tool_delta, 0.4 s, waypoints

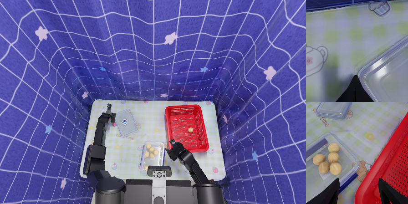R 85 1158 270, -50 68 54, 77 6 64, 55. L -345 1269 546, 9 81 58, 99 1 -16, 0. Camera 1299, -2 89 46, 100 2 0

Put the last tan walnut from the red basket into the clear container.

R494611488460498532501 L516543519499499500500
